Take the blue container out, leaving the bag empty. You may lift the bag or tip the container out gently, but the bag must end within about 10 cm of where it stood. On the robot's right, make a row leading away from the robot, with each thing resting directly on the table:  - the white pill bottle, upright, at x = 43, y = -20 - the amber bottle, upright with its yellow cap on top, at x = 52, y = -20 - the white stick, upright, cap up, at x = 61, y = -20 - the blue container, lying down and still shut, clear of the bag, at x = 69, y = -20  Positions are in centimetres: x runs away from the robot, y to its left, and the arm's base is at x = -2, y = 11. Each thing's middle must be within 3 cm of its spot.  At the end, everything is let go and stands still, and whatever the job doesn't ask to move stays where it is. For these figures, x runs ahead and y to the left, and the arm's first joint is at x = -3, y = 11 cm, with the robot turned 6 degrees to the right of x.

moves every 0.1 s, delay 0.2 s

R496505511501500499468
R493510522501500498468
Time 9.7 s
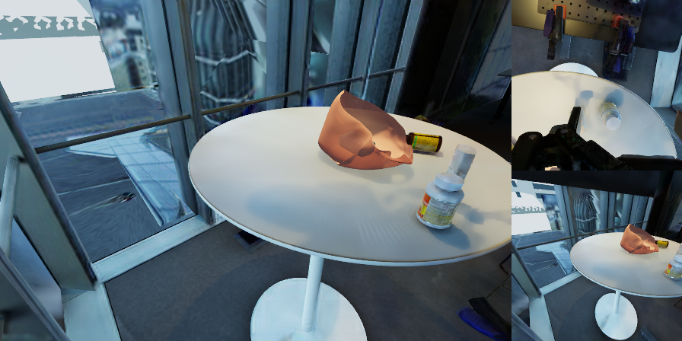C529 R617492318493599491424489436088e684438223

R487520542502500495471
R483527559503500491481
R479534573504499487492
R476536582505499485500
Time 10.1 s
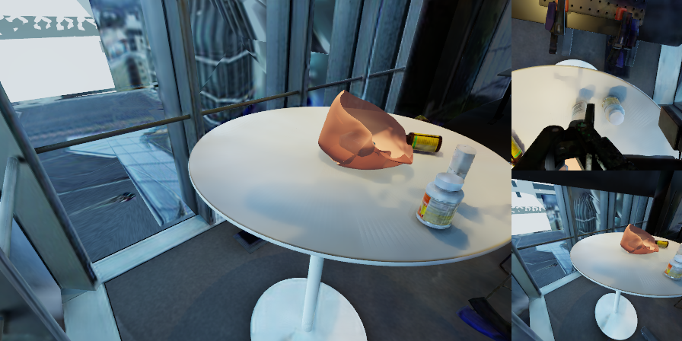C529 R615495323494600493423491437060e682434227

R473536587506500483500
R472535590506501482500
R472535591506501481500
R471534592507502481500
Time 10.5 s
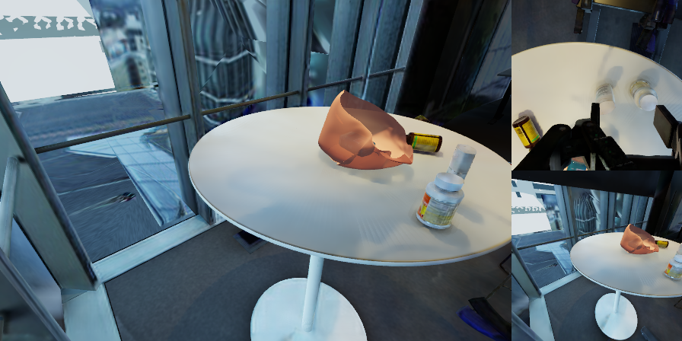C529 R609506344506600500424504435056e669424244

R470535593508502481500
R469535593508502481500
R469536593508503482500
R468536593508503482500
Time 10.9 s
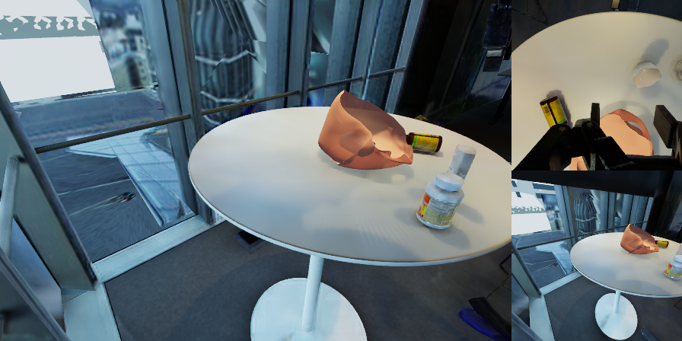C529 R603517368524597507426523437056e652419268

R469536594509503483500
R469536593508504483500
R471533587507504484500
R471530582507504486500
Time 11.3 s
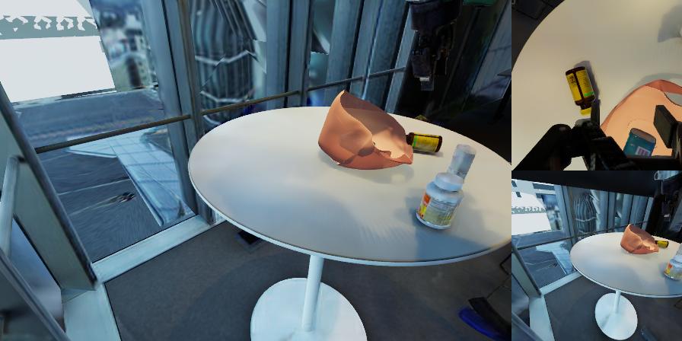C529 R595528393540590514431540440056e636426293

R476523568506504489500
R480516556505503491500
R487506538504503493500
R492498524503502495500
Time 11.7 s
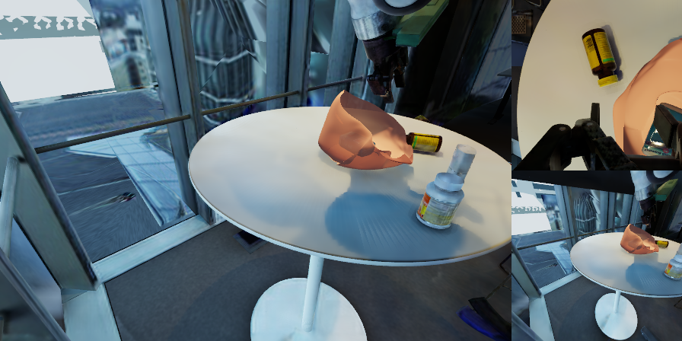C529 R588539413550584518435551443056e624440311

R496493514503502497500
R499491508503501497500
R501491506502501497500
R502492504502501497500
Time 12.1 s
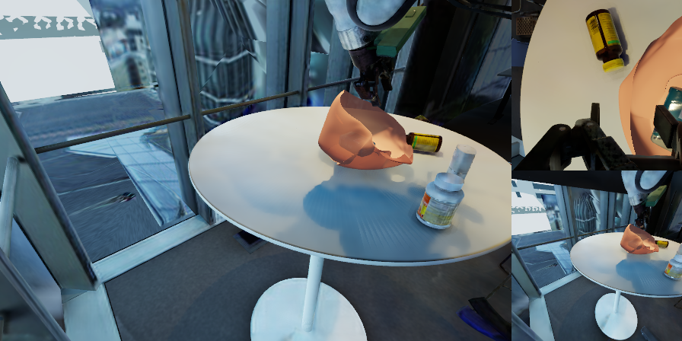C529 R586541419553583518436553444056e619447317

R501495503
R500498503
hold
hold
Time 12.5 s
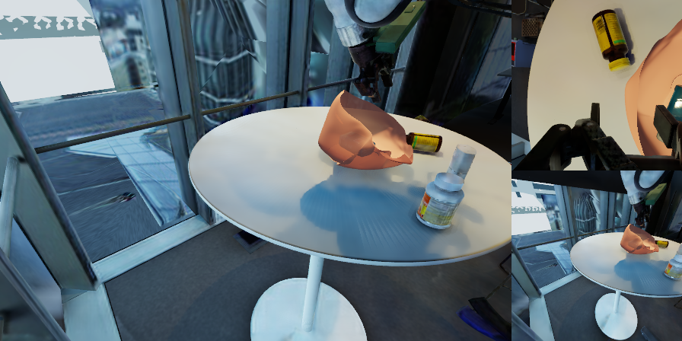C529 R586539420555581519437555445056e618447317

hold
hold
hold
hold
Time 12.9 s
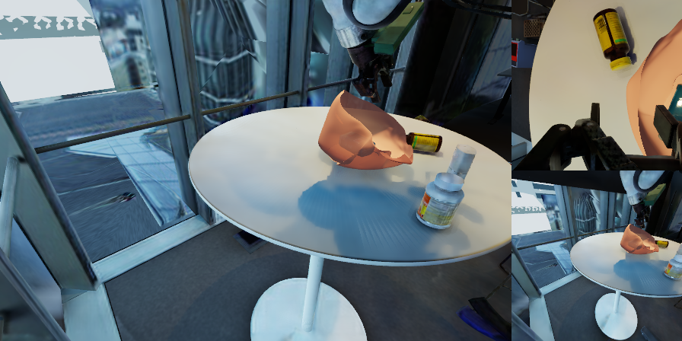C529 R586539421555581519437556446056e618448317

R497511498
R494522498
R498531500
R504537503
R510536507
R515534508
R514526507
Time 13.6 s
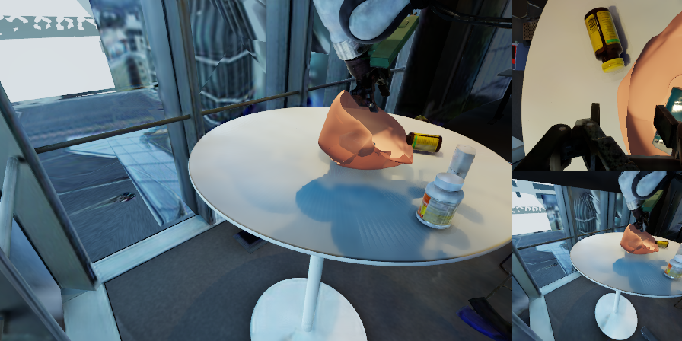C529 R586547421557580518437556446056e616451319

R512520505501499503500
R507512502501499503460
R503506500500499503460
R501504499500499503460
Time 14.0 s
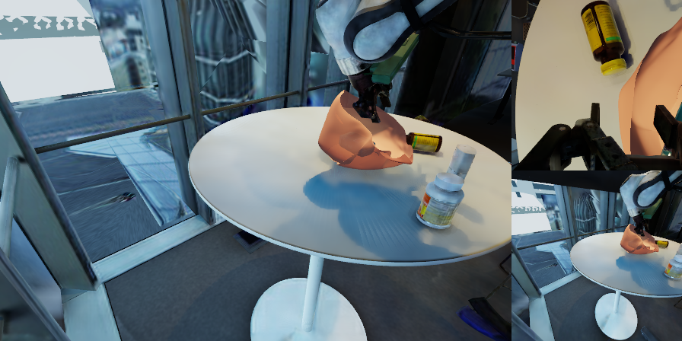C529 R590554423557580518438557446056e616453321

R500503499500499503460
R500503498500499503467
R500503498500499503478
R501499498500499502488
